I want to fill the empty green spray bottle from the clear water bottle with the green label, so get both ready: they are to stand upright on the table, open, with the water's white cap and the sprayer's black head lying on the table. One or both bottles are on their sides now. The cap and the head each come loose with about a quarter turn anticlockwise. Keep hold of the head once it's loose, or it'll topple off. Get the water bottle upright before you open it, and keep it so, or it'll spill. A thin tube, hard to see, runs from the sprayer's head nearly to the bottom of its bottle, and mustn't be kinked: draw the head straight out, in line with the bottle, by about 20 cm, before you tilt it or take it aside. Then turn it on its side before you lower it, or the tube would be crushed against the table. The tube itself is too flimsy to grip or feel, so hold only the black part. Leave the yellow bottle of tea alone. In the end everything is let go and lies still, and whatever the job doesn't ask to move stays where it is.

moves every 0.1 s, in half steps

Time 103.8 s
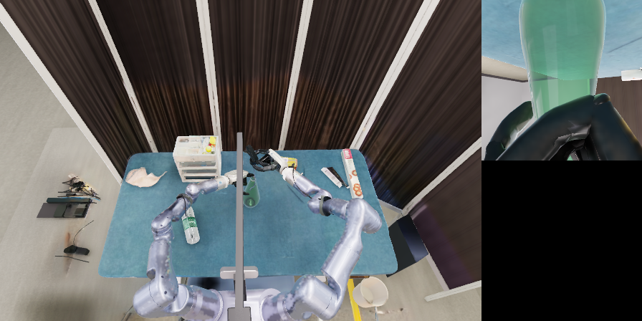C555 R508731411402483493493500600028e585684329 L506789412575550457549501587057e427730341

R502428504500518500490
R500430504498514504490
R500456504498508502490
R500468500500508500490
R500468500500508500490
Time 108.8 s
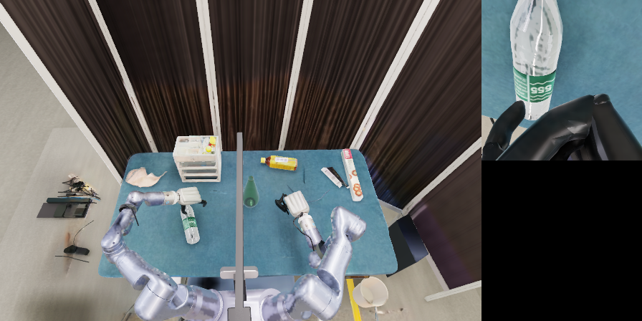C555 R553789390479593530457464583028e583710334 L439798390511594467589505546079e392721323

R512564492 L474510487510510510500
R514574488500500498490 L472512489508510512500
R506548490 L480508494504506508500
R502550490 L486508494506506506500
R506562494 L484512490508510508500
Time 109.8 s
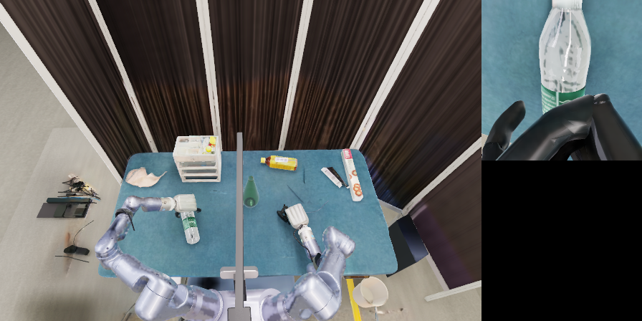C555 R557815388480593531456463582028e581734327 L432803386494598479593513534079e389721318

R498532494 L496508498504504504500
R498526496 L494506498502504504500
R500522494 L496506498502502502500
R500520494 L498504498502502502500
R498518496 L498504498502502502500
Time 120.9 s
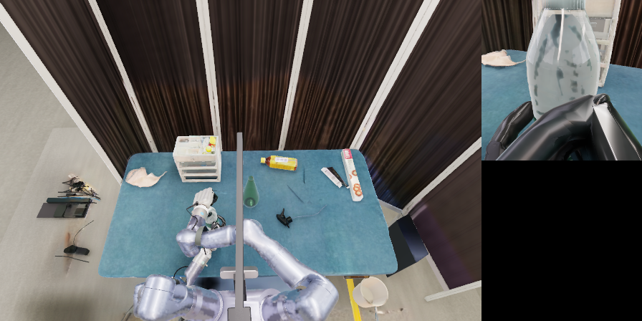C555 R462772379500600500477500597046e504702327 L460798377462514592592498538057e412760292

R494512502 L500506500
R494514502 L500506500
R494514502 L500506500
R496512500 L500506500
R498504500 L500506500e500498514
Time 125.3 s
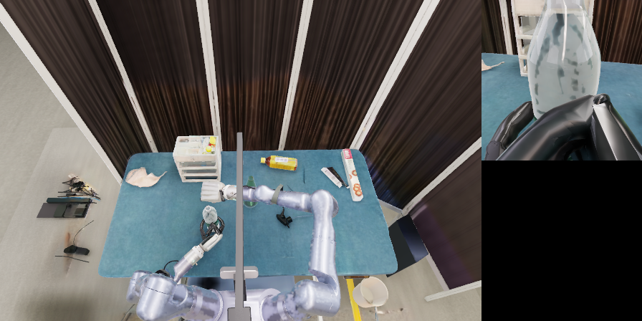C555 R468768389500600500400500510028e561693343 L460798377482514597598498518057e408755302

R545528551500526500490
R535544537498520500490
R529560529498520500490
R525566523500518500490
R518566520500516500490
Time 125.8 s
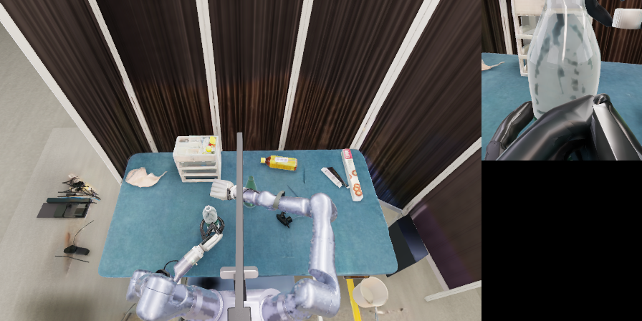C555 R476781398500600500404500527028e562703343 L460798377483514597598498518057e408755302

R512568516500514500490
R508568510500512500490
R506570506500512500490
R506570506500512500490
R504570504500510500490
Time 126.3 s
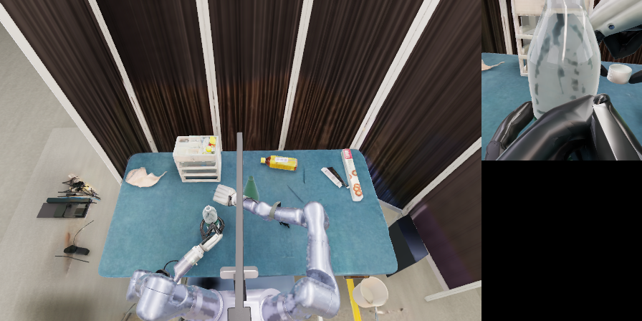C555 R478799400501600500407501537028e560719342 L460798377483514597598498518057e408755302

R502570502500510502490
R502570500500510502490
R502566500500508500490
R500540500
R498532498500504500490
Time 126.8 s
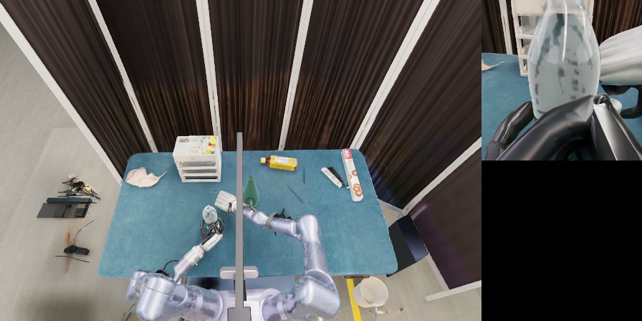C555 R478814400500600500410500543028e556734336 L460798377483514597598498518057e408755302

R500532500
R502534498498504500490
R500526500
R500520500500504502490
R500518498
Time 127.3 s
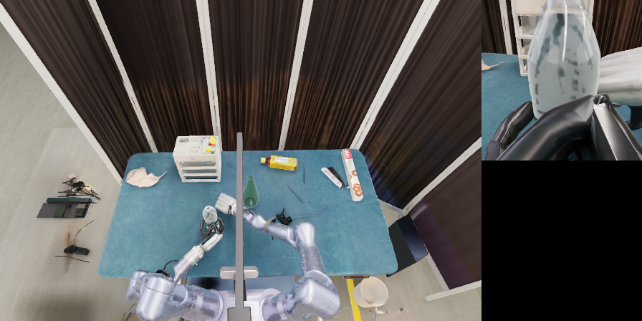C555 R478821400500600500411500545028e553742332 L460799377483514597598498518057e408755302

R500516498
R500514500
R502514500500504500490
R502514500e492508494
R502508502
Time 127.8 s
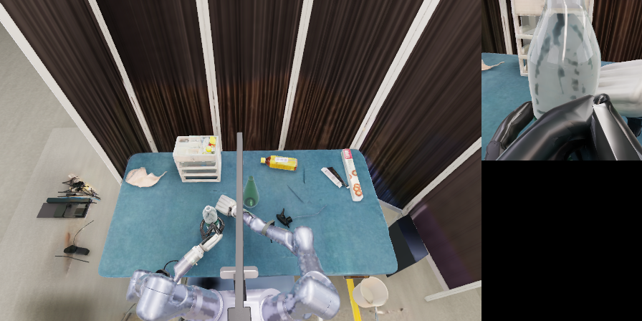C555 R478825400500600499412500547028e551745329 L460799377483514597598498518057e408755302

hold
hold
hold
hold
R498498500500500500529 L500500500500500502539
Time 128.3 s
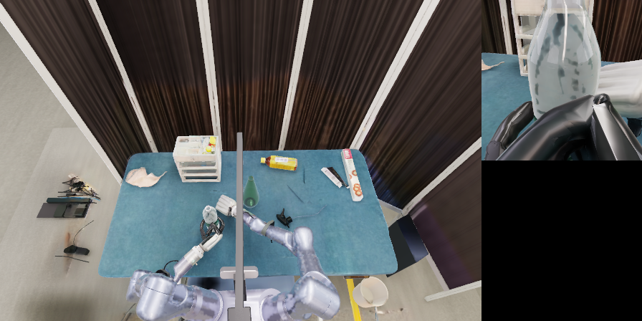C555 R478825400500600500412500547028e551745330 L460799377483514597598498518058e408755302

R500498500500500500529 L500500498500500502539
R500496500500500500518 L498500498500500500526
R502498500500500500506 L498490498504500498506
R502478502 L502490484
R500458502 L507488470
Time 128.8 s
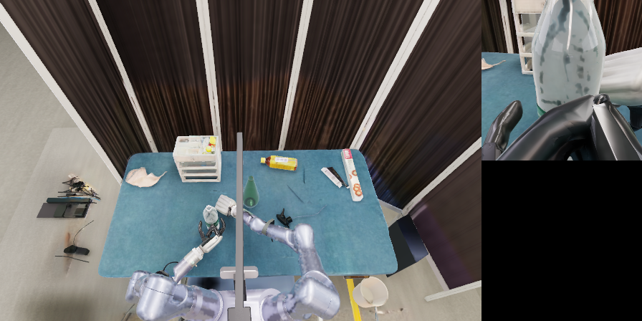C555 R478822399500600500411500547044e552741332 L460800374483515597598500518085e407755301

R500440504 L509482462
R500432502 L505478462
R502450504e501434532 L503482472
R500450504e495436528 L503476476
R494444500 L503468474
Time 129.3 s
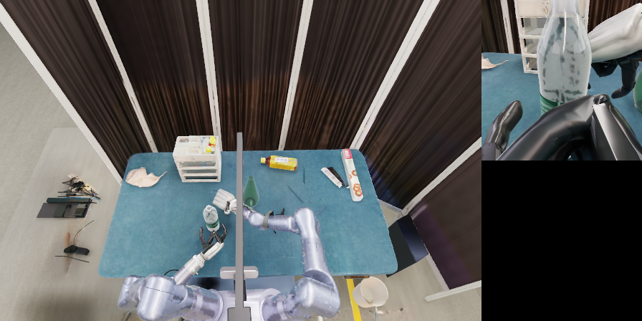C555 R476807399499600499412500547044e554724341 L462796366483515597598499518085e402753297

R492444502 L501470476
R500470504 L500480488
R494454500 L500462488
R486428496 L500440484
R490446504 L498458492
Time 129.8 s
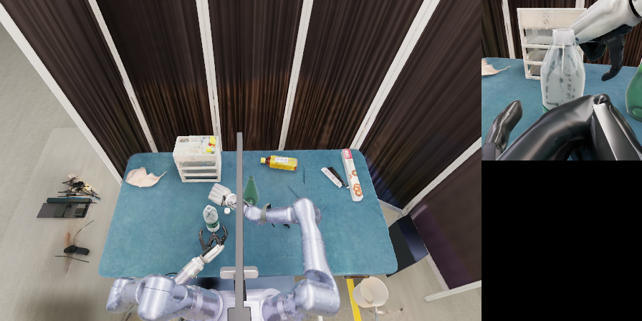C555 R473793399499600500412499547044e552711344 L463788362483515597599499517085e396748294

R502486504 L496484500
R506504500 L496492502
R504502500 L496490502
R504502500 L496490502
R504502500 L496490502
L498492502
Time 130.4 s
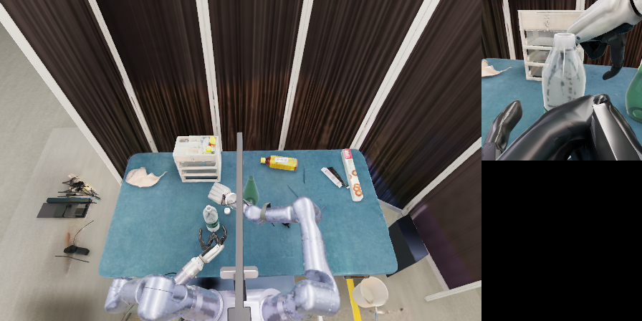C555 R473792399500600500412500547044e552709345 L463787362483514597598499517085e395747294

L500496500
hold
hold
hold
hold
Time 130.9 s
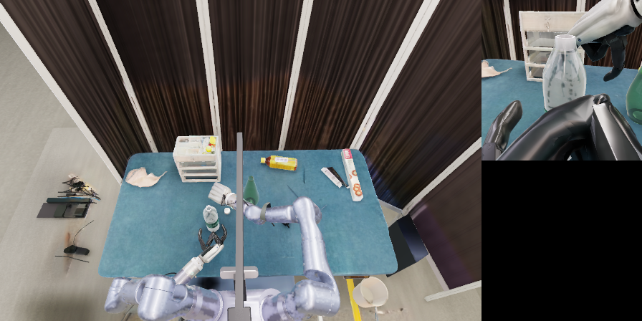C555 R473792399500600500412500547044e552709345 L463786362483514598598499518085e395747294

hold
hold
hold
hold
hold
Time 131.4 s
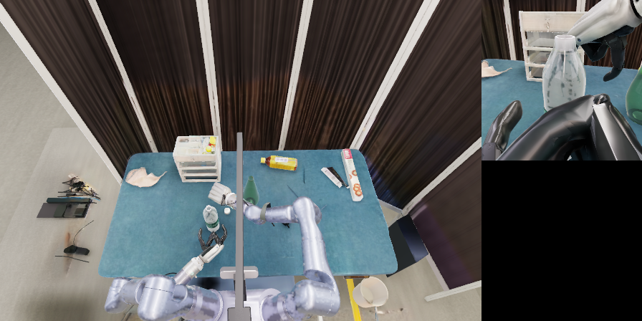C555 R473792399500600500412500547044e552709345 L463786362483514598598499518085e395747294

hold
hold
hold
hold
hold
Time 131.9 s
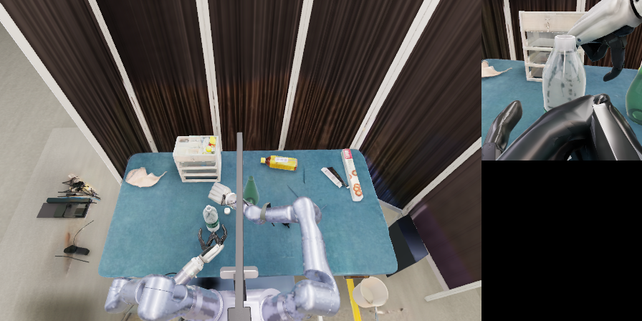C555 R473792399500600500412500547044e552709345 L463786362483514598598499518085e395747294

done
